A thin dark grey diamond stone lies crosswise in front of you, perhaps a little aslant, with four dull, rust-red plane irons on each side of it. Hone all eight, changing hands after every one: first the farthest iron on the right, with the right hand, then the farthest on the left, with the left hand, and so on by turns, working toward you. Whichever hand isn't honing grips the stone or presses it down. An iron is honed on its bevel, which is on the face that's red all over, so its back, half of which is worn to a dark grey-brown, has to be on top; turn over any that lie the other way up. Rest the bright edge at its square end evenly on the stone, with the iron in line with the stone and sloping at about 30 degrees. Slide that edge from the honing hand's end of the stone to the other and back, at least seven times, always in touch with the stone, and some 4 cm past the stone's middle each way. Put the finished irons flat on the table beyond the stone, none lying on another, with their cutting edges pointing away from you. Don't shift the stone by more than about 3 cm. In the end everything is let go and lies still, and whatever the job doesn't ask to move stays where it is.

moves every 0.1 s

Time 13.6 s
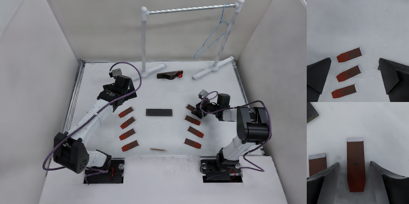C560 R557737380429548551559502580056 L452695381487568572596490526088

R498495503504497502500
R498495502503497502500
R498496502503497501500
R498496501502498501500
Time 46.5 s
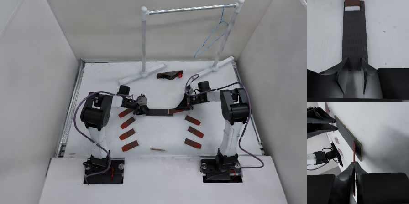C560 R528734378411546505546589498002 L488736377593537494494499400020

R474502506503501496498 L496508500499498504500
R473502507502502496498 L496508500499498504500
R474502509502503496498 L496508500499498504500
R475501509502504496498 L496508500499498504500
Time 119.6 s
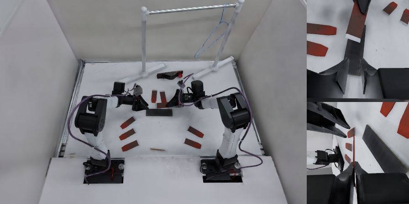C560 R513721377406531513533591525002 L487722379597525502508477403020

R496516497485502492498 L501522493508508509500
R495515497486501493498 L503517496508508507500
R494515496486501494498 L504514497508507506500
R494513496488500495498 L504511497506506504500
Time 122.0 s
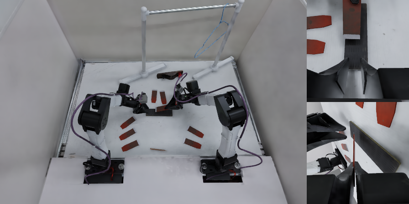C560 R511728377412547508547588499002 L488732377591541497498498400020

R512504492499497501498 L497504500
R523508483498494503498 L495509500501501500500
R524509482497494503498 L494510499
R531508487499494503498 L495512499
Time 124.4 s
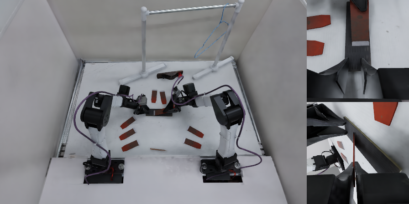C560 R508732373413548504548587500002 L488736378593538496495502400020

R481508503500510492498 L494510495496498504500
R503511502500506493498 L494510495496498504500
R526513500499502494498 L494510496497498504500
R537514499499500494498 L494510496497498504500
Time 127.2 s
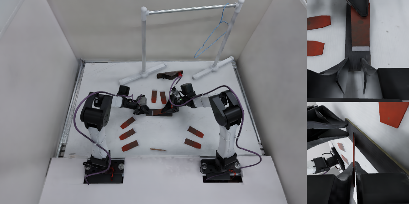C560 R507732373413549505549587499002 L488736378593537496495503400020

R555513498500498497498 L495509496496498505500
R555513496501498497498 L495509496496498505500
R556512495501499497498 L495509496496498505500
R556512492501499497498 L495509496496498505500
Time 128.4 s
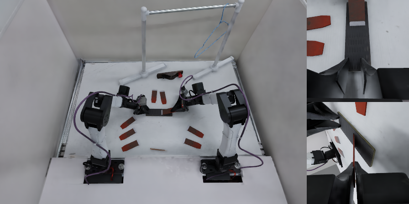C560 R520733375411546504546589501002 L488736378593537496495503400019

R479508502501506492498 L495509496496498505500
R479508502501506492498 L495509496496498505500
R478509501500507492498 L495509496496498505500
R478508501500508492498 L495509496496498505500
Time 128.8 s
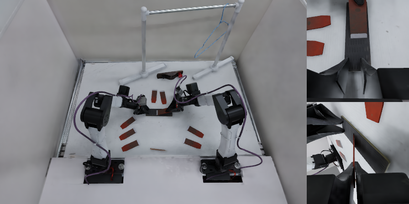C560 R512732374412548504548588500002 L488736378593537496495503400019

R479508502500508492498 L495509496496498505500
R480508502500509492498 L495509496496498505500
R481508502500510493498 L495509496496498505500
R503510501500506494498 L495509496496498505500
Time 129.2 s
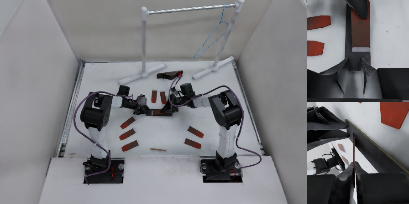C560 R504732373414550506550587499002 L488736378593537496495503400019

R525512499499502494498 L495509496496498505500
R537514498499499495498 L495509496496498505500
R548514497499498496498 L495509496496498505500
R552513497500498497498 L495509496496498505500
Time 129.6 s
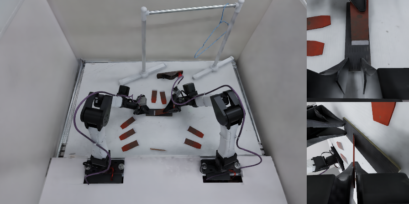C560 R510733374413549504549587500002 L488736378593537496495503400019

R552512496500498497498 L495509496496498505500
R541512494500499496498 L495509496496498505500
R535512492500499496498 L495509496496498505500
R530511492501499496498 L495509496496498505500
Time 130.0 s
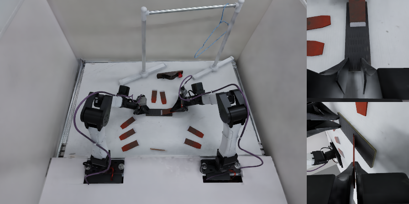C560 R521733374412546503547589501002 L488736378593537496495503400019

R529511492500500496498 L495509496496498505500
R528510493500501496498 L495509496496498505500
R525510494500501495498 L495509496496498505500
R521510494500501495498 L495509496496498505500
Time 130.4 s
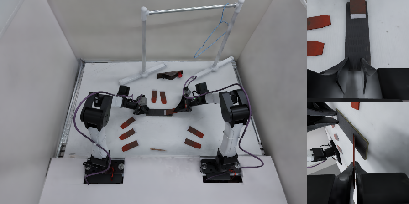C560 R525733374411545503545589502002 L488736378593537496495503400019

R516507496500501496498 L495509496496498505500
R513505498499501497498 L495509496496498505500
R511502500499502499498 L495509496496498505500
R509500501 L495509496496498505500
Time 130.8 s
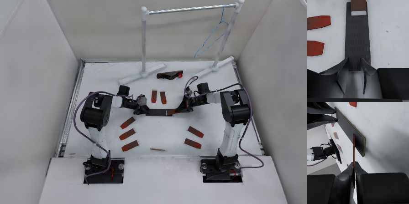C560 R528733374411545503545589501002 L488736378593537496495503400019

R508501502 L495509496496498505500
R506501501 L495509496496498505500
R506501500 L495509496496498505500
R506501500 L495509496496498505500
R506501501 L495509496496498505500
R506501501 L495509496496498505500
R505501500 L495509496496498505500
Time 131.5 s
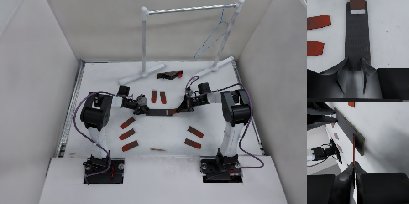C560 R529733374411545504545589500002 L488736378593537496495503400019

R503501500 L495509496496498505500
L495509496496498505500
L495509496496498505500
L495509496496498505500
L495509496496498505500
L495509496496498505500
R502501501 L495509496496498505500
R503501503500501498498 L495509496496498505500
R497502506501502497498 L495509496496498505500
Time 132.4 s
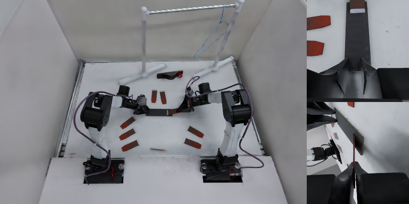C560 R529733374411545504545589500002 L488736378593537496495503400019

R490503508501503496498 L495509496496498505500
R483502509501503496498 L495509496496498505500
R478502510502503496498 L495509496496498505500
R473502509503503496498 L495509496496498505500
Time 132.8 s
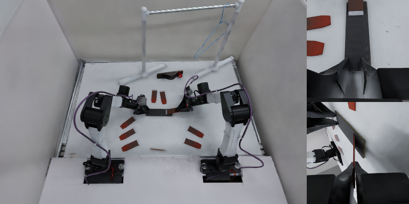C560 R527733375411546505546589499002 L488736378593537496495503400019

R471501507503502496498 L495509496496498505500
R471501507502503496498 L495509496496498505500
R472501506501503496498 L495509496496498505500
R471500505501504496498 L495509496496498505500
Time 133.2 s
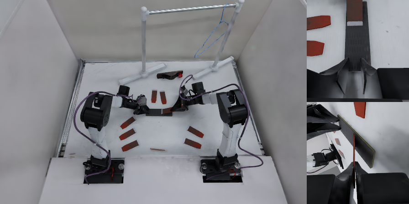C560 R519733376412548505548588499002 L488736378593537496495503400019

R471500505501504497498 L495509496496498505500
R471500504501505497498 L495509496496498505500
R471500504502505497498 L495509496496498505500
R470500503502505497498 L495509496496498505500
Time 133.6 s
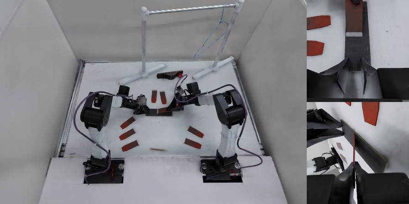C560 R512732376413549507549587498002 L488736378593537496495502400019

R470500503501506497498 L495509496496498505500
R472500502501506498498 L495509496496498505500
R473499502501507498498 L495509496496498505500
R494502500500503499498 L495509496496498505500
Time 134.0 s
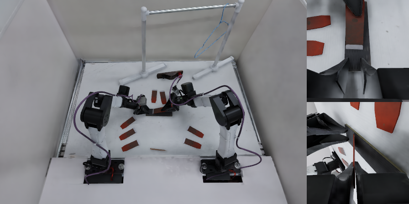C560 R506732376415551509551586497002 L488736378593537496495502400019

R515505497499499499498 L495509496497498505500
R527506495498496500498 L495509497496498505500
R539507494499495501498 L495509496496498505500
R545506494499495501498 L495509496496498505500
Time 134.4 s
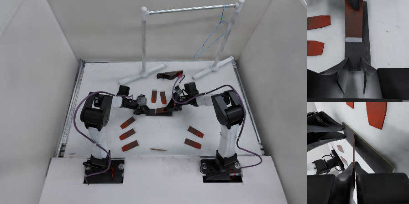C560 R512732376414550508550587498002 L488736378593537496495502400019

R546506493500495502498 L495509496497498505500
R547506491500496502498 L495509496496498505500
R547506490500496502498 L495509496496498505500
R537505489500497501498 L495509496496498505500
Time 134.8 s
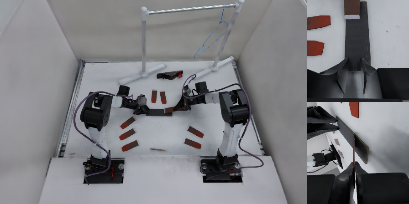C560 R526733377412547507547588499002 L488736378593537496495502400019

R515504493500498500498 L495509496496498505500
R494504498501499498498 L495509496496498505500
R481503500501499497498 L495509496496498505500
R474502501501500497498 L495509497497498505500
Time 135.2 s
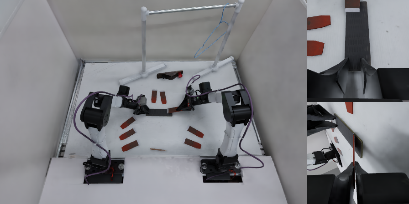C560 R529733377412547507547588499002 L488736378593537496495502400019

R470502501501500497498 L495509496496498505500
R469502502501501497498 L495509496496498505500
R471502502501502497498 L495509496497498505500
R471502502501502497498 L495509496497498505500
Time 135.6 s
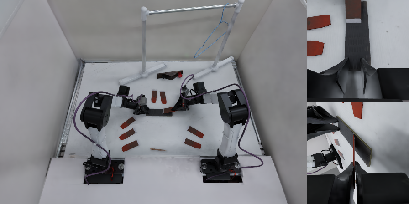C560 R521733376413548506548588499002 L488736378593537496495502400019

R471501502501503497498 L495509496496498505500
R471501502501503497498 L495509496496498505500
R471501501501504498498 L495509497496498505500
R471501501500504498498 L495509497496498505500
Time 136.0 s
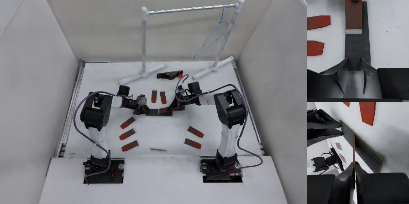C560 R514732377414550507550587499002 L488736378593537496495502400019

R471501501500505498498 L495509497497498505500
R471500500500505498498 L495509496496498505500
R471500500500505498498 L495509496496498505500
R472500500500506499498 L495509497497498505500
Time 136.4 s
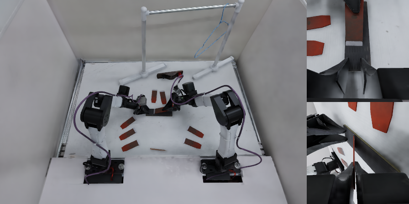C560 R507732376415551510551586497002 L488736378593537496495502400019

R494502497499501499498 L495509496496498505500
R515505495498498500498 L495509497496498505500
R527506494497495500498 L495509496496498505500
R538507492498494501498 L495509496496498505500
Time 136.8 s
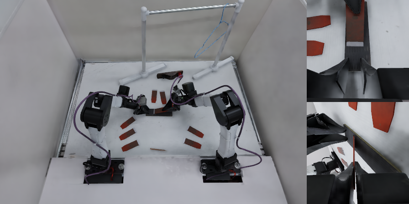C560 R509732376414551509551586498002 L488736378593537496495502400019

R544506493499494502498 L495509496496498505500
R545506493499495502498 L495509496496498505500
R547506491499496502498 L495509497497498505500
R547505490499497502498 L495509497497498505500
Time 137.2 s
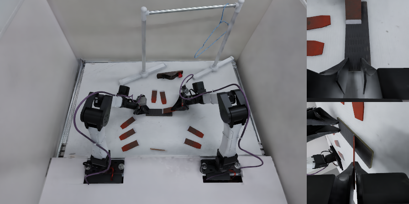C560 R523733377413548507548588499002 L488736378593537496495502400019

R536505489499497502498 L495509497497498505500
R514504494500498500498 L495509497496498505500
R493504498501499499498 L495509496496498505500
R481503500 L495509496496498505500
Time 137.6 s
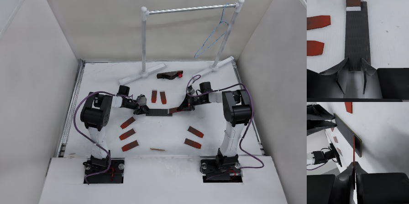C560 R530733377412547507547588499002 L488736378593537496495502400019

R474503501501500498498 L495509496496498505500
R470502500 L495509496497499505500
R470502501500501497498 L495509496496498505500
R471502501500502498498 L495509496496498505500
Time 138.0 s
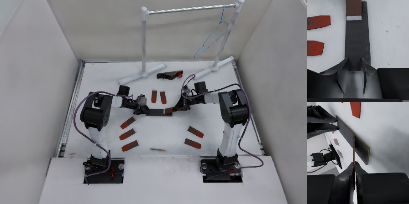C560 R523733377413548507548588500002 L488736378593537496495502400019

R472502501499502498498 L495509496496498505500
R471501501500503498498 L495509497496498505500
R471501501500503498498 L495509497496498505500
R471501501500504498498 L495509497496498505500
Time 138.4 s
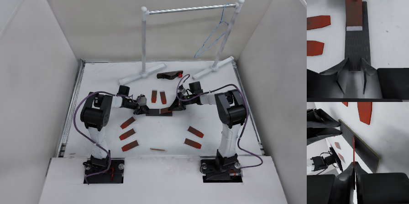C560 R516733377414550507550587500002 L488736378593537496495502400019

R471501500500504498498 L495509496496498505500
R471500500499505498498 L495509496496498505500
R471500500499505499498 L495509497496498505500
R471500499499505499498 L495509497496498505500
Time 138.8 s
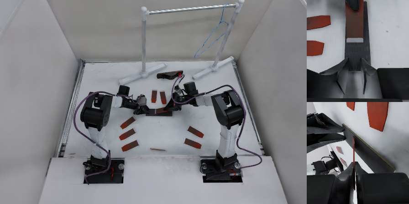C560 R510732377415551509551586498002 L488736378593537496495502400019

R472500500500506499498 L495509497496498505500
R493502497499502500498 L495509497496498505500
R515505495498498500498 L495509496496498505500
R527506493497495501498 L495509497496498505500
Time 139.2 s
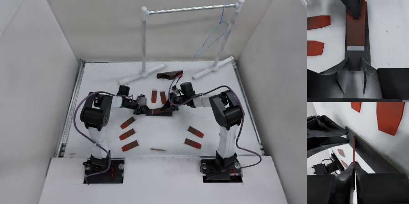C560 R506732376415552510552585498002 L488736378593537496495502400019

R538507492497494502498 L495509497497498505500
R541506492498494502498 L495509497496498505500
R539506491498495502498 L495509496496498505500
R532506490499495502498 L495509497496498505500
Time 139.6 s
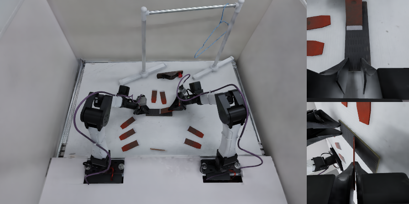C560 R518733377413549507549587499002 L488736378593537496495502400019

R525505490499496501498 L495509497496498505500
R520505490499497501498 L495509497496498505500
R517505490498497501498 L495509496496498505500
R515504491 L495509497496498505500
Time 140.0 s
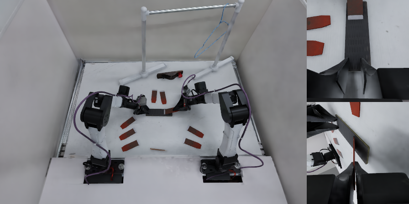C560 R525733376412548506548588501002 L488736378593537496495502400019

R513504492 L495509497496498505500
R511504493 L495509497496498505500
R511504494 L495509497496498505500
R508504495 L495509496496498505500
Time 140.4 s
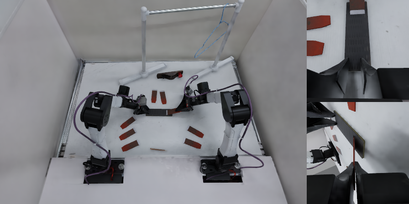C560 R528733375412547505547588501002 L488736378593537496495502400019

R507502496499500501498 L495509496496498505500
R505500497499500502498 L495509496496498505500
R503500497 L495509496496498505500
R502500497 L495509497496498505500
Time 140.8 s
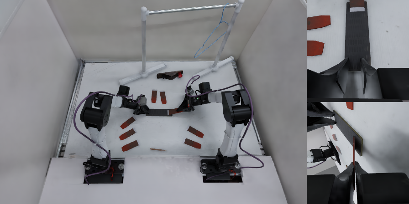C560 R530733375412547505547588501002 L488736378593537496495502400019

R500500496 L495509497496498505500
R499500496 L495509497496498505500
R499500496 L495509497496498505500
R499500496 L495509496496498505500
R499500496 L495509497496498505500
R499500496 L495509497496498505500
R499500496 L495509496496498505500
R499500498 L495509496496498505500
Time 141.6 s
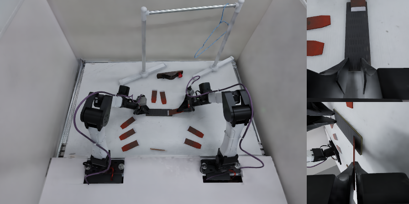C560 R530733374411546505546589500002 L488736378593537496495502400019

L495509497496498505500
L495509497496498505500
L495509497496498505500
R499501503 L495509496496498505500
R498502506500501499498 L495509496496498505500
R492503509501502498498 L495509497496498505500
R486504512501502497498 L495509497496498505500
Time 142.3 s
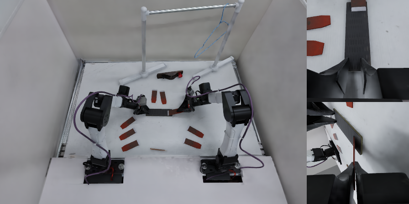C560 R530733375411546505546589500002 L488736378593537496495502400019

R480504513501503497498 L495509497496498505500
R475503511501502496498 L495509497496498505500
R474503511501502497498 L495509496496498505500
R474503511501503497498 L495509497496498505500
